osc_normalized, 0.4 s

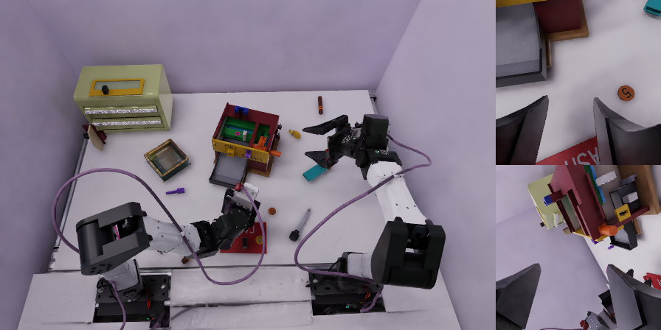R 354 -213 223, 66 57 -49, -48 -18 -86, 75. L 233 -24 80, 86 -40 -32, -44 -90 -6, 51. Camera -156 -6 958, 51 -3 -86, -4 -100 1

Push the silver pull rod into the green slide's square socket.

[0.000, 0.000, 0.000, 0.000, 0.000, 0.000, -0.72, -0.285, -0.211, -0.041, 0.033, 0.071, -0.110, -0.19]
